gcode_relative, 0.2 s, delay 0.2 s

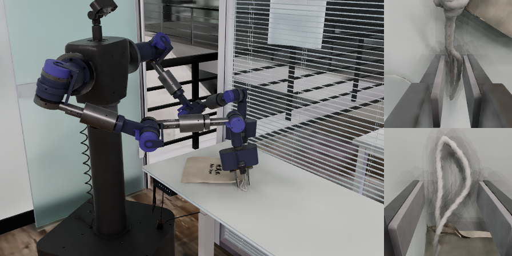R 630 -10 26, 15 9 -99, -88 -43 -17, 40. L 543 295 33, 0 0 -100, -79 -62 0, 13. Camera 977 -1620 878, -32 88 -34, 94 34 0

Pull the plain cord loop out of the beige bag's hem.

T1 G91 G1 X0.2 Y-0.5 Z-1.0 A0.0 B0.0 C0.0 S32.0
T2 G91 G1 X0.0 Y0.0 Z0.0 A0.0 B0.0 C0.0 S0.0
